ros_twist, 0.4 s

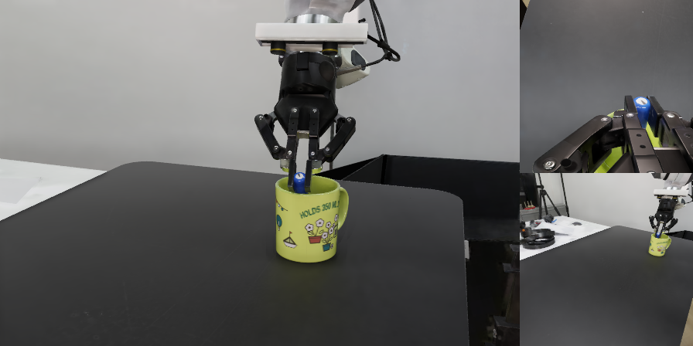R 434 -292 113, -10 59 -80, 99 16 0, 17. Camera 264 328 316, 32 -90 -29, -94 -34 0

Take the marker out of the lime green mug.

twist: {linear: {x: -0.010, y: 0.048, z: 0.162}, angular: {x: -0.04, y: -0.01, z: -0.01}}
gripper: {position: 0.001}
